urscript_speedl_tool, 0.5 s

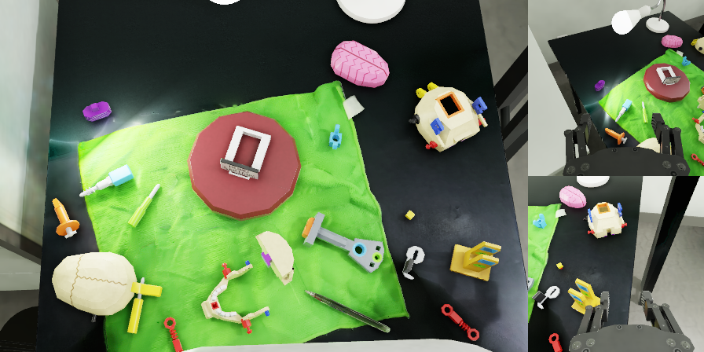R 375 773 132, -17 52 84, 98 0 20, 40. L -343 629 169, 46 45 76, 87 -9 -48, 72. Camera 891, 0 95 31, 100 0 0

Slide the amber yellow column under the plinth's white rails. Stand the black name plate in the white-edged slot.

speedl(in_tool([-0.031, -0.039, 0.005, -0.09, 0.02, 0.06]), a=5) # right
rq_move(118) # right
speedl(in_tool([-0.015, 0.024, 0.038, -0.04, 0.04, 0.00]), a=5) # left
rq_move(0) # left
